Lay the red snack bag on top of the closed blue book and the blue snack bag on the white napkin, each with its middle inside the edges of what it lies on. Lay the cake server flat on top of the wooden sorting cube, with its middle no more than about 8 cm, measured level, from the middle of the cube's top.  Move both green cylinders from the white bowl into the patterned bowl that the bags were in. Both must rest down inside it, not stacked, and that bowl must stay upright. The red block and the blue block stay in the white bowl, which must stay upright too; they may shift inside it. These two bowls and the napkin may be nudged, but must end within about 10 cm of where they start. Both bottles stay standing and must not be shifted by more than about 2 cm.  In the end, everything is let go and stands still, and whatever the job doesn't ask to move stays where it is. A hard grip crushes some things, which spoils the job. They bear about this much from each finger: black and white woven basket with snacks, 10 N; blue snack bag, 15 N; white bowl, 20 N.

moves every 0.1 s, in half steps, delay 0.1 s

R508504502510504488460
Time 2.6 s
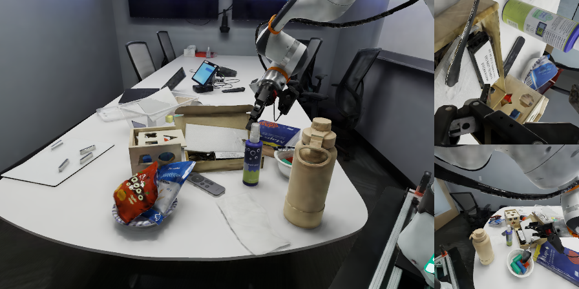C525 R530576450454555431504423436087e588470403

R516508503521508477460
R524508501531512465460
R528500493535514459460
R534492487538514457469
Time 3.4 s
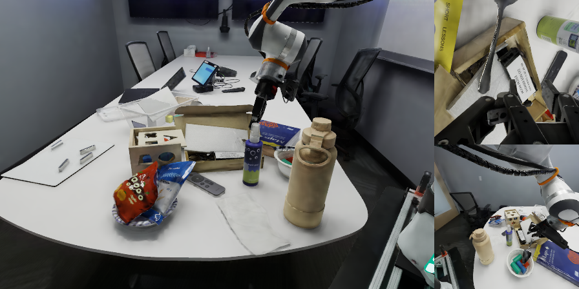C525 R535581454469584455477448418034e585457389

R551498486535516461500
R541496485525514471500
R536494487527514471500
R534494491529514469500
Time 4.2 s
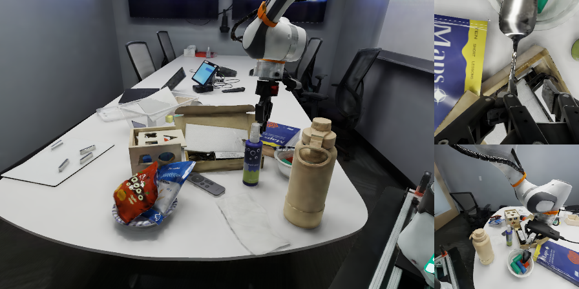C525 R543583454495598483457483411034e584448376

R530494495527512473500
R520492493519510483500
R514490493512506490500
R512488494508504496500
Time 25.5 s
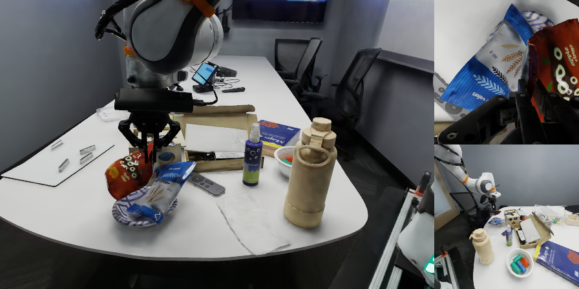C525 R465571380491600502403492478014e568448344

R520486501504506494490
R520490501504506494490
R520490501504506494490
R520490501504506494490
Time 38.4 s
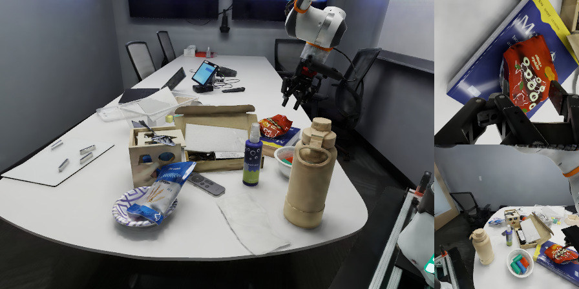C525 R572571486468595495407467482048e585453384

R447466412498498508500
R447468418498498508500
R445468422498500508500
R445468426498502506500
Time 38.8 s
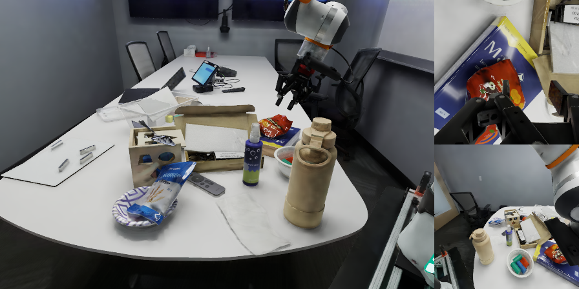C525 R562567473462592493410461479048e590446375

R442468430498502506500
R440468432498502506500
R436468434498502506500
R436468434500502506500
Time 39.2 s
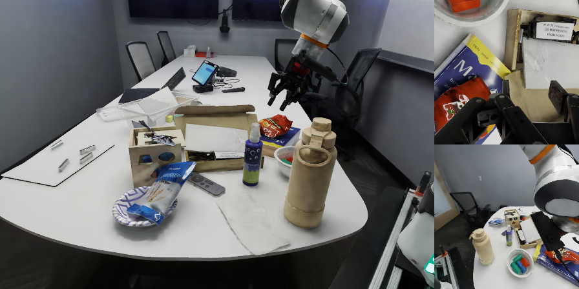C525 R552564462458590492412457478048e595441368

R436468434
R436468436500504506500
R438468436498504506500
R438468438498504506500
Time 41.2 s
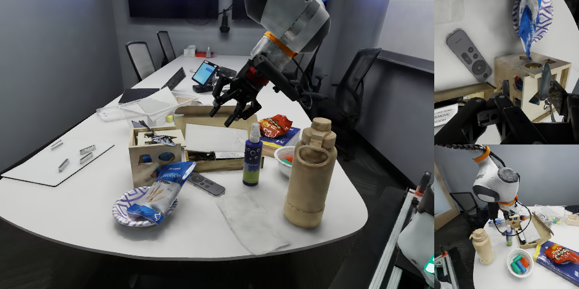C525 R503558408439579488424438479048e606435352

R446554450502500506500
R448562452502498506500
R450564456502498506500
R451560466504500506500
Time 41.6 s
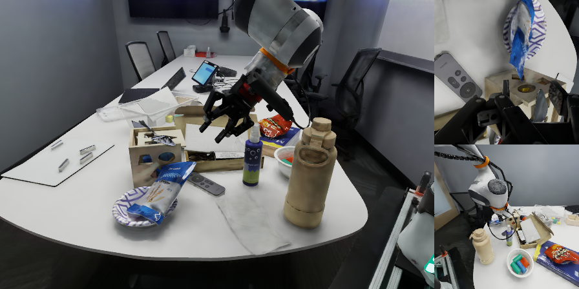C525 R497565396436576487427435479048e599436351

R455550480504500506500
R454540490504500504500
R456534496
R458528499504500506500
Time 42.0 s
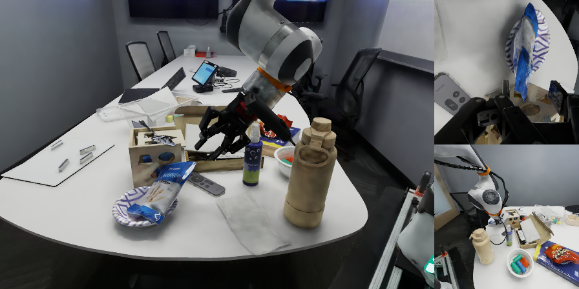C525 R495573389435575487428434478048e592438351

R460524501502500506500
R462520503
R462516505
R462510507
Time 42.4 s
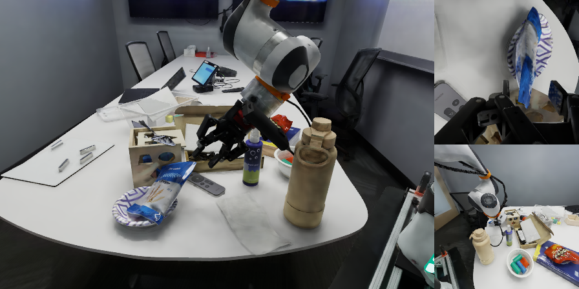C525 R494576387435575487429434478048e589439350

R462510505
R462512505500500506500
R462512503500500506500
R464510507500500506500
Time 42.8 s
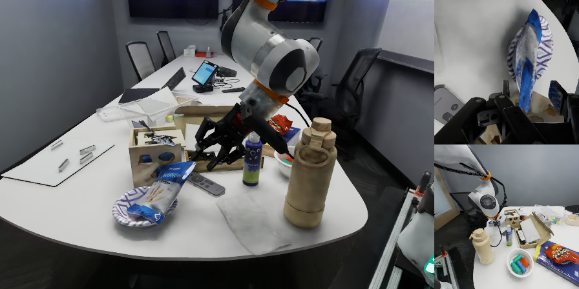C525 R493577386434574487429433478048e587439350

R466508511
R466504513
R468502513
R468500513
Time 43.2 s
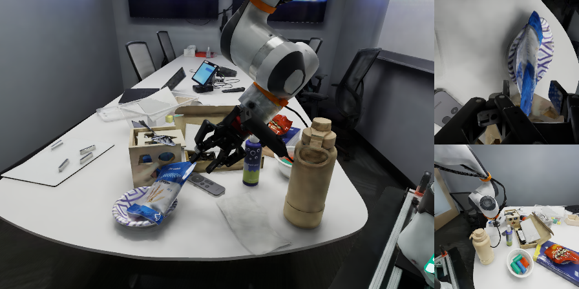C525 R493578385434574487429433478048e586440350

R468500513
R472502513
R482504511
R492506508
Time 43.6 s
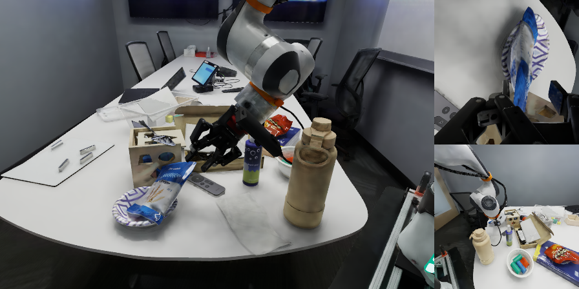C525 R489578386433573487430432478048e584440351

R500504506
R502500504
R504496502
R504494500
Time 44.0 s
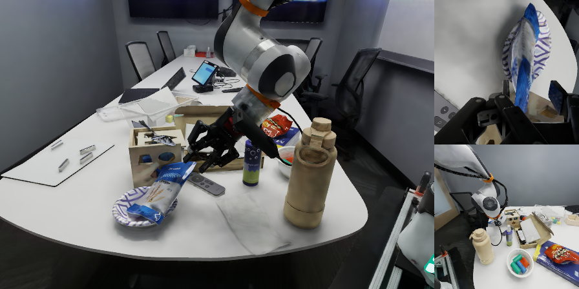C525 R488579387433573487430432478048e582441351

R502494498
R502494496
R502494496
R502494496
R502494496
R502494496
R502496496
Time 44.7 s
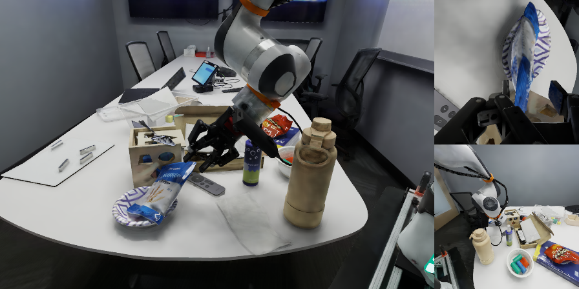C525 R488579387433573487430432478048e582441351

R504498496
R506500498
R506500498
R506500498
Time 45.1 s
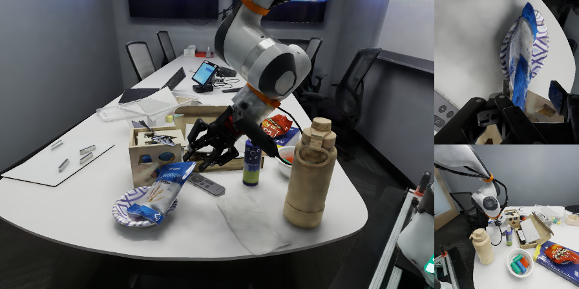C525 R488579387432572487431431478048e583441351

hold
hold
hold
hold
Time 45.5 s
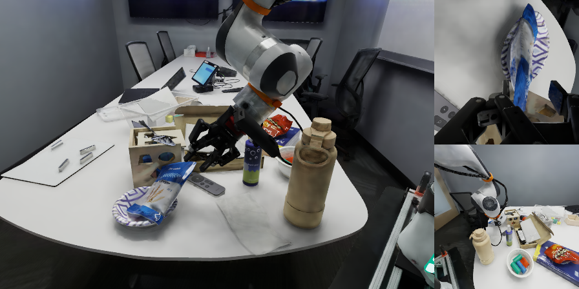C525 R489578386432572487431431478048e583441351

hold
R486514500500498496500
R474526497500498494500
R462540497500498494500
R454550500500500494500
R458550505
R460552507
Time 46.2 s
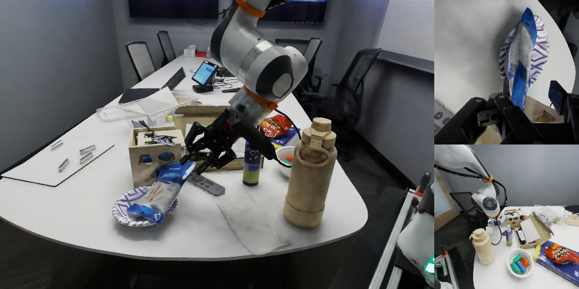C525 R486580385433573486431432477048e580442351

R462548507
R462542505
R466536505
R468532505
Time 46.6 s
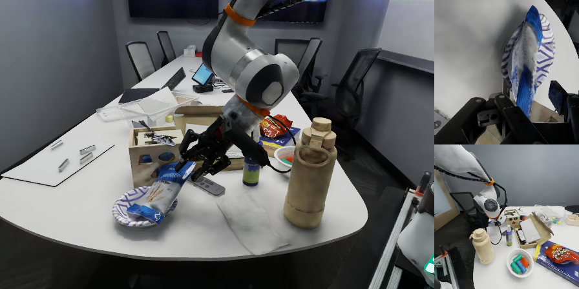C525 R483585384434574486429433478048e575445351

R470532503
R472528503
R472528503
R472530503
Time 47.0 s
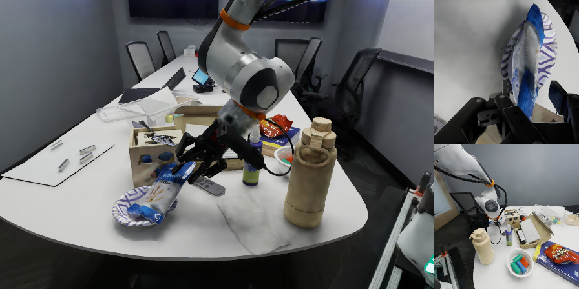C525 R481587384434574486429433478048e572446351

R474528503
R476526503
R480522503
R482520503
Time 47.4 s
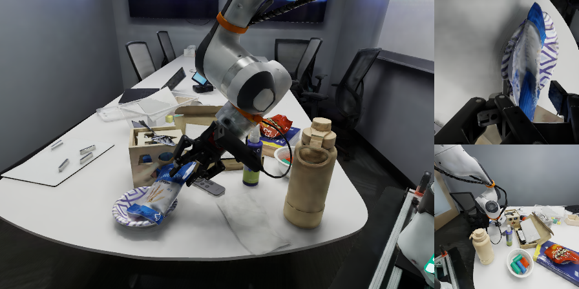C525 R480588384434574486429433478048e571447351

R482518501
R484516501
R486516502
R490514502
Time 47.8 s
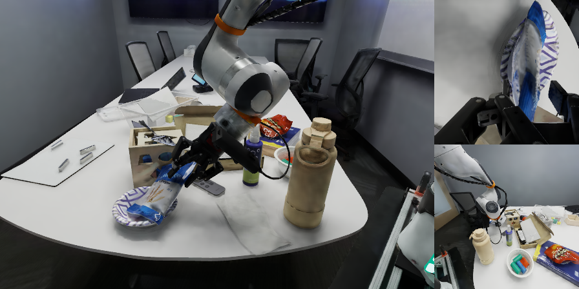C525 R479589384434574486429433478048e569448351

R494508504
R498502504
R502496504
R504494504
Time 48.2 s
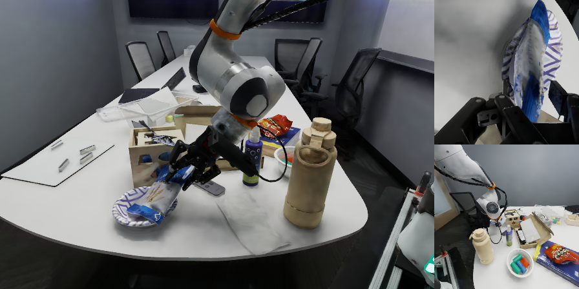C525 R477591384435574486429433477048e567449351

R504494502
R502494498
R502494496
R502494496
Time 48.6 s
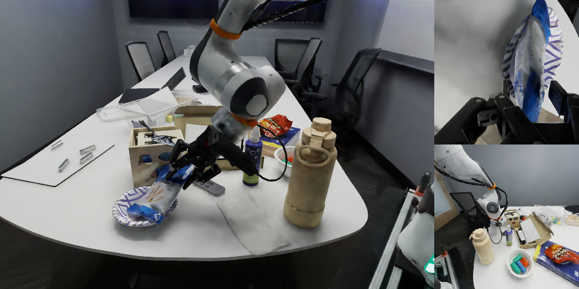C525 R477591385434574487429433478048e567450351

R502494496
R504496498
R504496498
R504496498
R504496498
R504498498
R504498498
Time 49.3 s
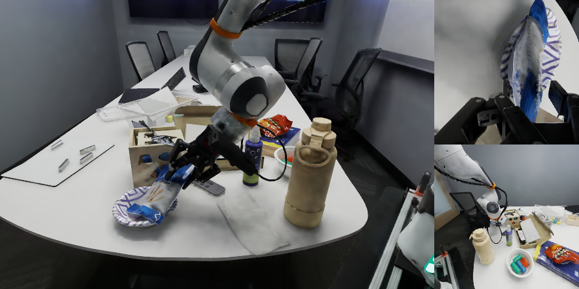C525 R477591385434574487429433478048e567449351

R504500498
hold
hold
hold
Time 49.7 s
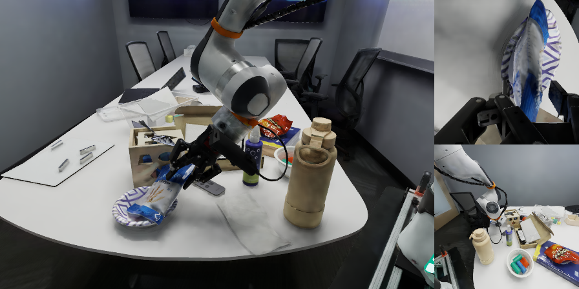C525 R478590384434574487429433478048e568449351

hold
R500500500500498500477
R500500502500498500477
R500500502500498500480
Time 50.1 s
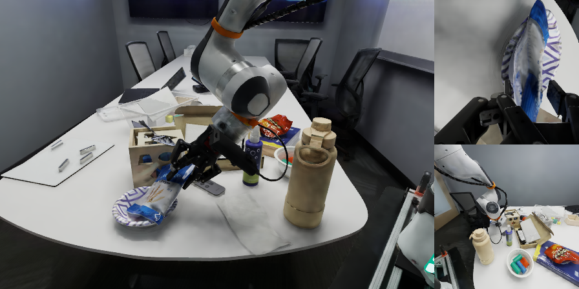C525 R478590384434574487429433478040e568449351

R500500500500498500489
hold
R504506502
R502506502
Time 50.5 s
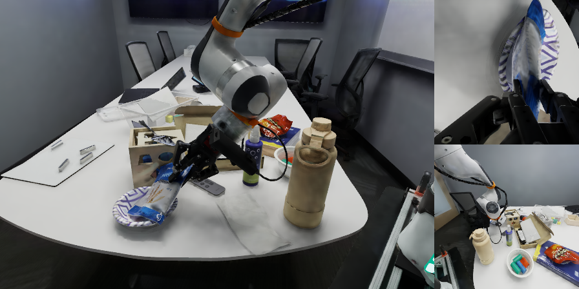C525 R477590384434574486430433478025e568449351

R502504504
R502504502
R502504502
R500504502
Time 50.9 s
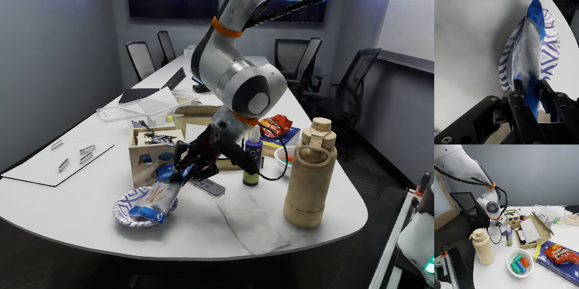C525 R478590384434574486430433477025e568449351

R500504502
R500504500
R500504500
R500504500
R500504500
R498504500
R498504500
R498504500
R498504500
R498504500
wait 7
R500486498
R500470496
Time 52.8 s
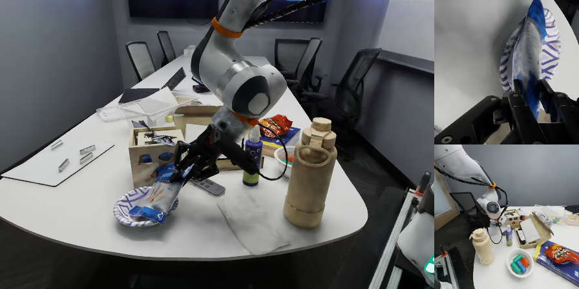C525 R478590385434574486429433477025e568449351

R507448484
R513428472
R515418467
R519414465
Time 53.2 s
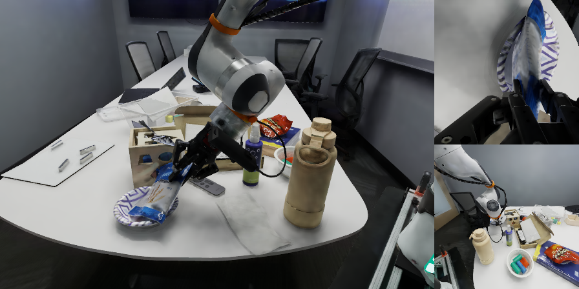C525 R477588384436575485428434477025e569448351

R523420467
R523430471
R521444477
R519456481
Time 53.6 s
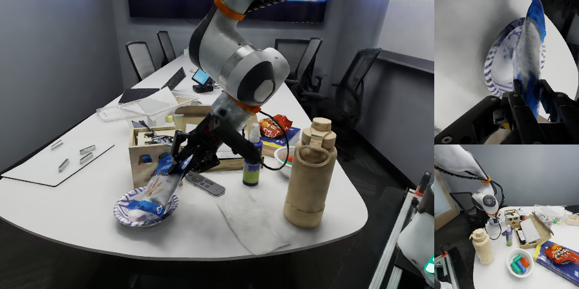C525 R478582381435575486428434477025e575444350

R517464485
R514470487
R512470486
R512470486
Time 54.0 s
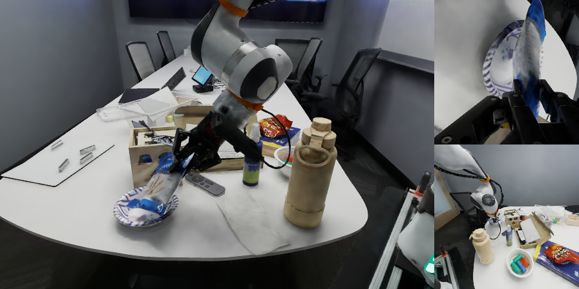C525 R479580380435575486428434477025e577443349

R510470488
R506474492
R504480498
R502490502
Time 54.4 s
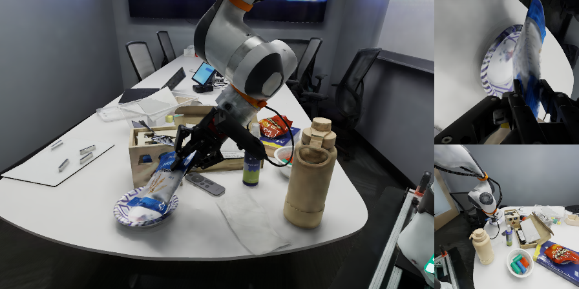C525 R480577378435574486429433477025e580442349

hold
R498506504
R496508504
R496508502
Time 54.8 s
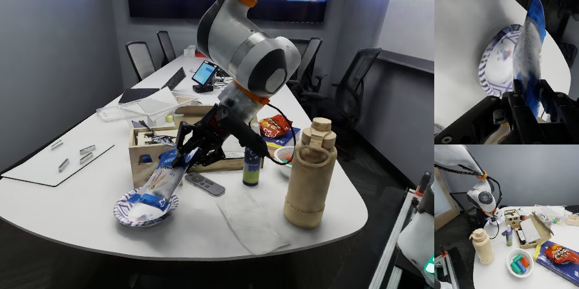C525 R481576378434574486429433477025e582441348

R496508502
R496508502
R496508502
R494506502
R494504502
R492500502
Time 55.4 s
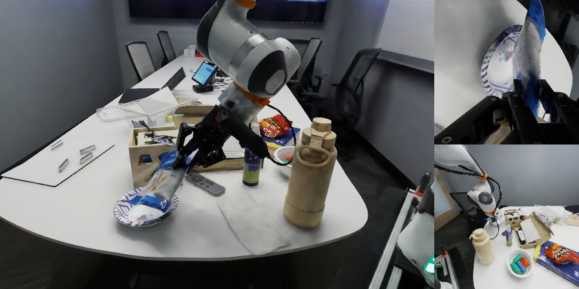C525 R481577378435574486429433477025e581441348

R492498502
R494498502
R496498502
hold
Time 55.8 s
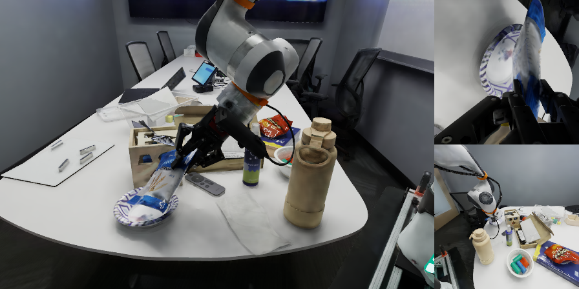C525 R480577379435574486429433477025e581441348

hold
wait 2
R512488490500486502500
R523476481500472502500
R535464477498458504500
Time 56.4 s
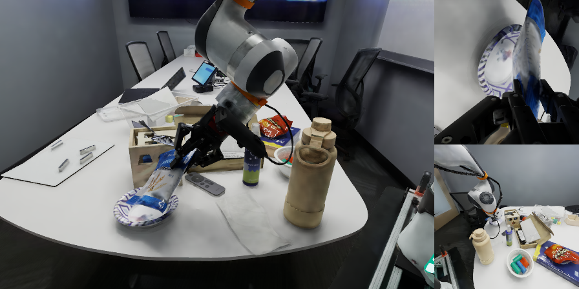C525 R480576378435574484430433474025e581441349

R547452474496454504500
R555446478496450506500
R559444480496450506500
R561448484496448508500
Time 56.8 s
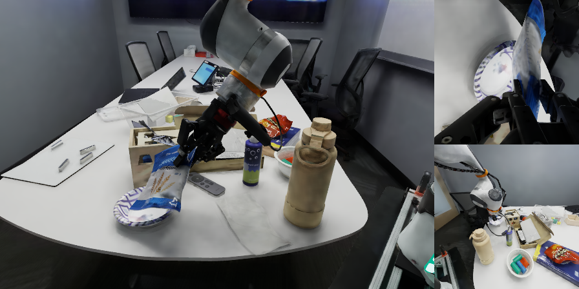C525 R484573376440574468439433458025e585440350

R560452490496448506500
R558460498496448506500
R554464508498446508500
R547470522498446510500
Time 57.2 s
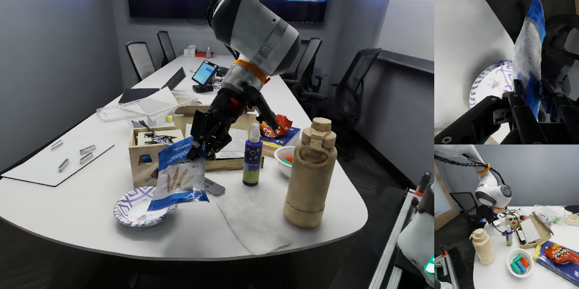C525 R492568375451572451453431445025e590439353

R543474534500444510500
R540486545500444510500
R538498553500442508500
R534510557500442508500
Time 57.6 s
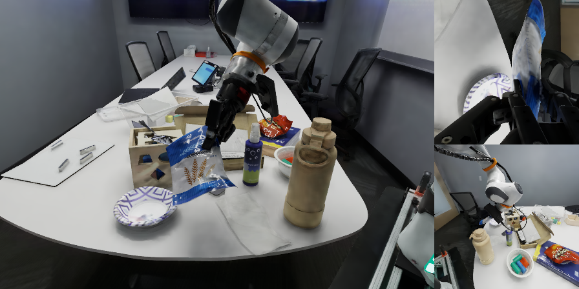C525 R500564379463570439472429436025e589440356

R532516559498440508500
R528524557498440508500
R526528555498440508500
R524534549498440508500
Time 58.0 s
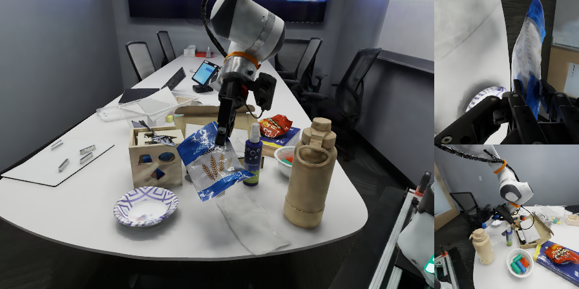C525 R506565387480569430492428431025e581444362

R524536545498440508500
R523540537496440508500
R519542533496440510500
R517546527494438510500
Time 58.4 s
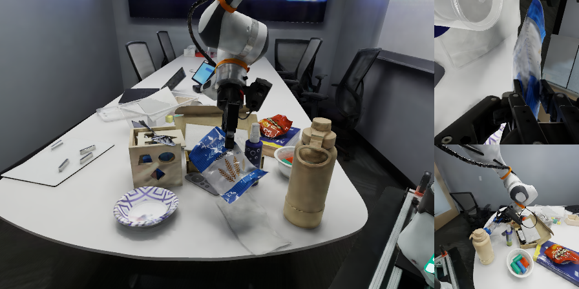C525 R512571393500568427512428432025e571451368

R515550523494438510500
R513556516494440510500
R514558512494440510500
R508558508494450510500
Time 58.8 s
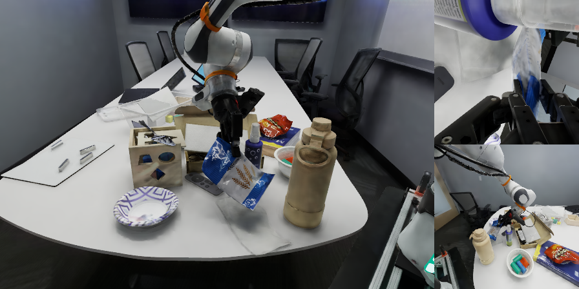C525 R516579396520568429532427439025e563459371

R502554506492462510500
R498546504492472508500
R496530504494480508500
R494522504494486508500
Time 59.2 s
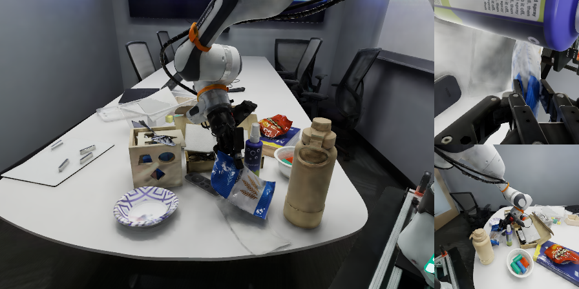C525 R518587396531567433542427447025e558465373

R490518504496490508500
R490516502496494508500
R488514502496494508500
R488514502496496508500
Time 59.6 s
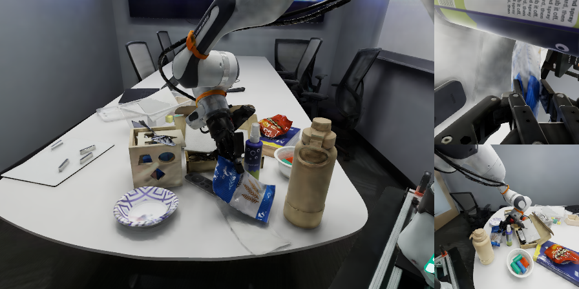C525 R519591397534566433544426448025e556468373

R488516502496496508500
R488516502498496510500
R486518502498496510500
R486512500498496510500
